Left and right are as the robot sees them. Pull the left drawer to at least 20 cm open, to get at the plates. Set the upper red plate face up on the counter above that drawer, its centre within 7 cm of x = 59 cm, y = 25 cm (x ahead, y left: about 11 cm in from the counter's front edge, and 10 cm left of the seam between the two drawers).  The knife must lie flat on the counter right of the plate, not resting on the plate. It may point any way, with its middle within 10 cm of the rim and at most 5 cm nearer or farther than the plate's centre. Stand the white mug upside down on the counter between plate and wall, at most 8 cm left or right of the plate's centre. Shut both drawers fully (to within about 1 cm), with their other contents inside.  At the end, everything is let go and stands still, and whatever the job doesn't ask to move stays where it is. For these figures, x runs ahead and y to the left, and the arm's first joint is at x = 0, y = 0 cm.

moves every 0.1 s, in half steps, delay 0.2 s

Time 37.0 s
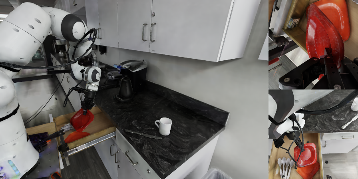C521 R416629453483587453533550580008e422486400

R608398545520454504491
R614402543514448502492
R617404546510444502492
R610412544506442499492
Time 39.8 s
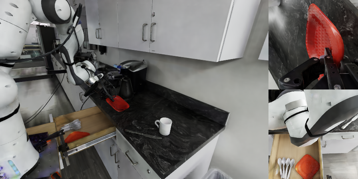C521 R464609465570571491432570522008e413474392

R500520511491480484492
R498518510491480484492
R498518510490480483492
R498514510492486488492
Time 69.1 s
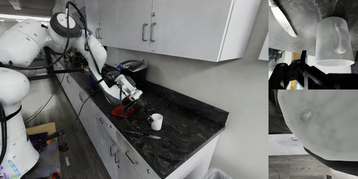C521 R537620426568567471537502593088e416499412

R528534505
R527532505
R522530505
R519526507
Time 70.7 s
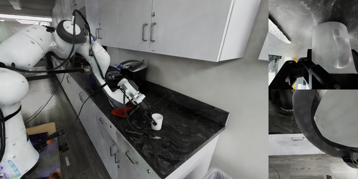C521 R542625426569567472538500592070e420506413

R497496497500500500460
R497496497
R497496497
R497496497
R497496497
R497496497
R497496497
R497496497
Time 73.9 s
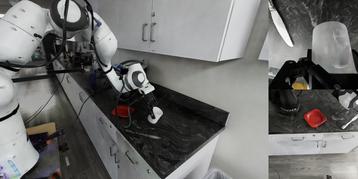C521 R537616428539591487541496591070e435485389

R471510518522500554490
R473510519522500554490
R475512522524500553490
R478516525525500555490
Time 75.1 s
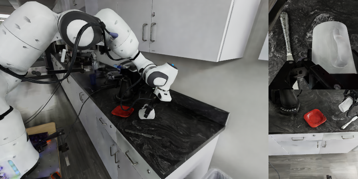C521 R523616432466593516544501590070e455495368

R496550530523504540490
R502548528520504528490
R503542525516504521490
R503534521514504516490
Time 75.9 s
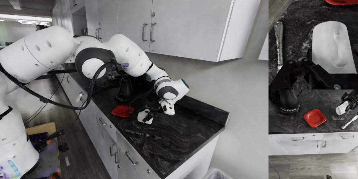C521 R521625434446580525544502590070e463515367

R498518510507502510490
R496522511507502510490
R496526511507502510490
R496524511506502508490
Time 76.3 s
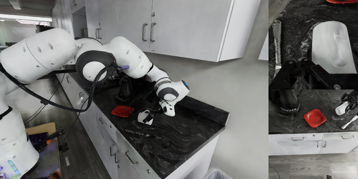C521 R521626435445580526544501590070e464517367

R496520511506502508490
R496514511506502508490
R496510511506502508490
R495510509506502508490
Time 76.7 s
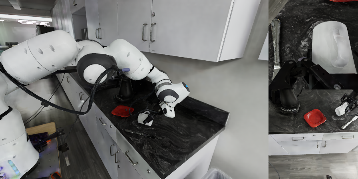C521 R521628435445579526544501590070e464519367

R495510509506502508490
R497510508505502506490
R499508507504502505490
R500504504
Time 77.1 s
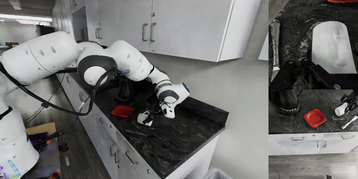C521 R521629435443578527544501590070e465520368

hold
hold
hold
hold
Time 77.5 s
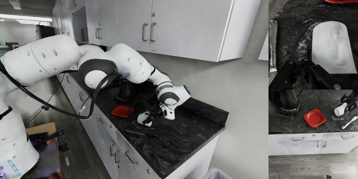C521 R521630436442576529545500589070e465522368

hold
R500500500500500500514
R498500501500500500509
R498500501500500500509
hold
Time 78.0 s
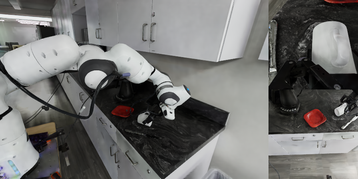C521 R521630436442576529545500589073e465523368

R498500496498500495500
R500500496493500490500
R500496496487500477500
R499494494482500466500
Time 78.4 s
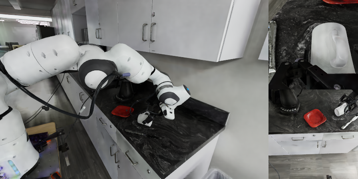C521 R521630437442576529545500589079e465522368

R495490489473500455500
R489486481468498449500
R484482474464500446500
R482478471464502446500
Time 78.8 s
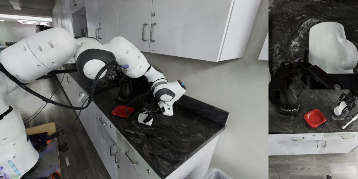C521 R523630440454585526545497589079e462514370

R481478469466502445500
R483480468466504445500
R484486470468504444500
R486490474470502443500
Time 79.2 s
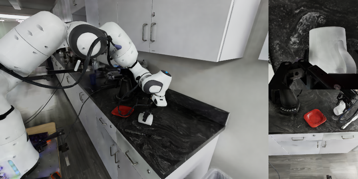C521 R523629440474595515544498590079e455501375

R486494478471502445500
R485496482473502444500
R485498487475502445500
R485498491477500445500
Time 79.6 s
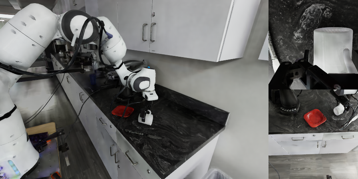C521 R522629438503600497545501589079e444492384

R486498493478500446500
R487498495479500448500
R489502500483498453500
R492508501485498458500
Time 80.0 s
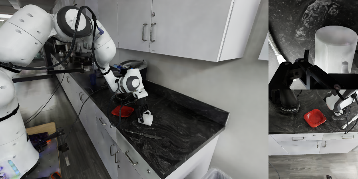C521 R522629436529594483546502589079e433491396

R496512502490496467500
R498514501493496475500
R500512500497496484500
R502510499500496491500
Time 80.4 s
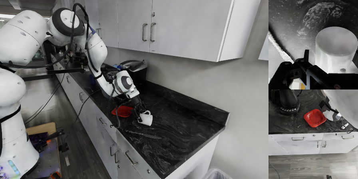C521 R520628436546585474547502588079e421493406

R500510500502496495500
R500508500
R499508503
R496508502
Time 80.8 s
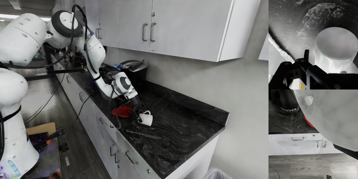C521 R521629436550582472547501588079e418495409

R495506502
R496502502
R497500503500500500460
R499498503500500500460
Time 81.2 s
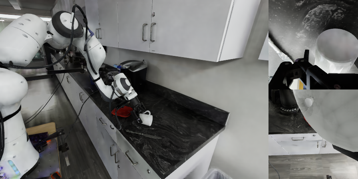C521 R521630436551582474545500589079e418496409

R500498500500500500460
R501498497498500501460
R501498497498500501460
R501498497498500501460
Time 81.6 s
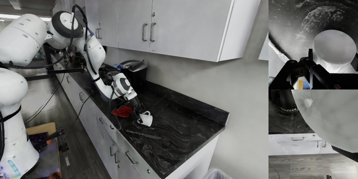C521 R520630436552582475545499589067e418496409

hold
hold
hold
hold
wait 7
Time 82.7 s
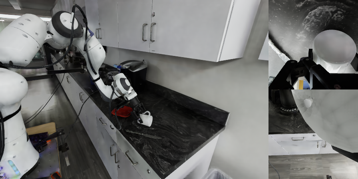C521 R520630436552582474545500589067e418496409

hold
hold
R500484504
R500472504
R498446514509502505490
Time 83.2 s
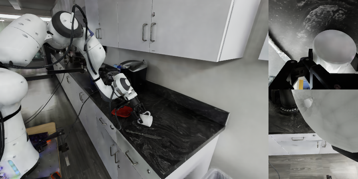C521 R521630436552582474545500589067e418496409

R497426523518502510490
R494414536529506515490
R488412541537508523490
R481432546542510529490
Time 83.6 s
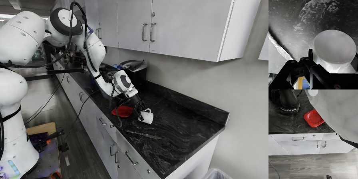C521 R522626437551582475545499589067e419493407

R477454550545510532490
R476476553546510534490
R477492556546510534490
R482500561547510536490
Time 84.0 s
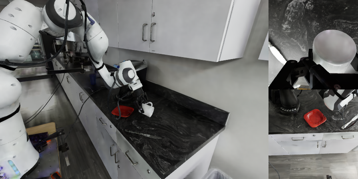C521 R522614445539592491550487586067e426484395

R490502566546512534490
R498504569546512534490
R500506568544514535490
R501512570543514537490
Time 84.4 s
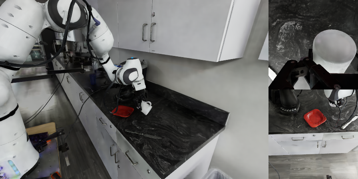C521 R519614453521597510556479580067e434482386

R502516572541514541490
R503520573539514542490
R503520575540516544490
R503522575538516544490
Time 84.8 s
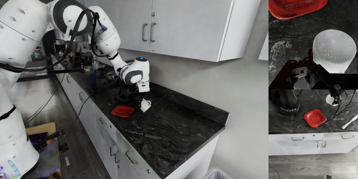C521 R518612461504596529564475573067e443485378

R503522575539516546490
R506522576537514547490
R506520576536514550490
R509520577536514550490
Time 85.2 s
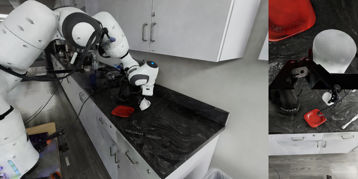C521 R517612468489590543571477567067e450491373

R507522578535514552490
R507526578533514553490
R507532578533514553490
R508538571529512548490
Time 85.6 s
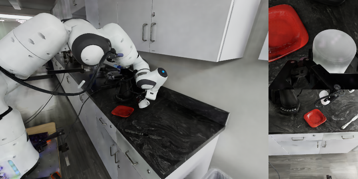C521 R516612477472578556577484561067e458502370

R509542564524512544490
R510546550517512536490
R508546542511512528490
R505544535505512522490
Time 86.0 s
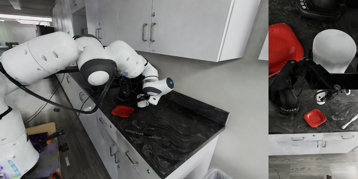C521 R516614485457561566580493559067e463519371

R501542530501512517490
R497534528500510515490
R496532524500510513490
R494534520497510512490
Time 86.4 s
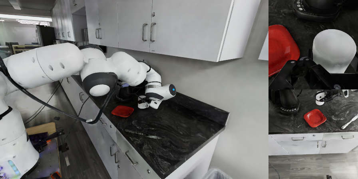C521 R517618487454556569581495558067e464528373

R495532518497510512490
R492536517497510512490
R493540514497510512490
R491538515497508512490
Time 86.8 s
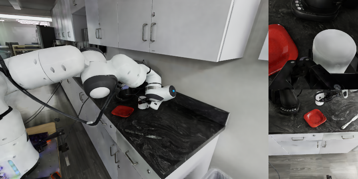C521 R517620488454555570581495558067e464531374

R491534515497508512490
R491530515496508511490
R491526515496508511490
R491524513496508511490
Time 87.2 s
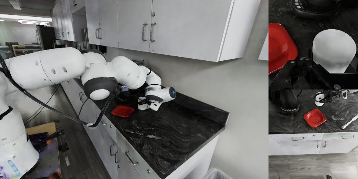C521 R518622488454555570582495558067e464532374

R492522512496508511490
R497518508496506506490
R502510504
R504502500
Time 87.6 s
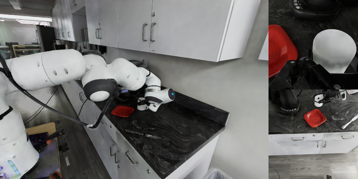C521 R516623489454554570583498556067e463534375

R503502497
hold
hold
hold
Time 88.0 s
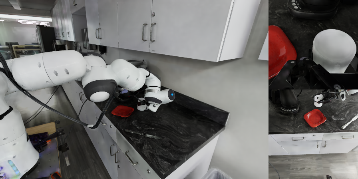C521 R517625490454554571584500555067e463535376

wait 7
R499502498500500500521
R499502498500500500521
R499502498500500500521
R497500499500500500515
R496496502500500500506
